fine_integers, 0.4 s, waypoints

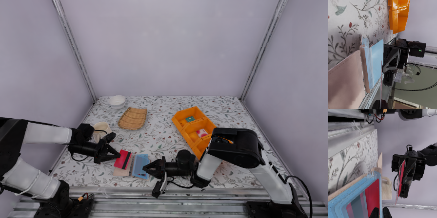R 143 101 62, 4 100 -9, 0 9 100, 3. L 182 228 103, -5 -94 -33, 0 -33 94, 0. Camera -169 8 666, 77 2 -64, 2 -100 -1
14347,10138,6194,442,22986,21046,321,18229,22777,10304,19060,-344,-441,11

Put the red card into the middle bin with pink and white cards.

14341,10252,6343,391,22947,21104,0,18180,22836,10381,19063,-342,-466,0
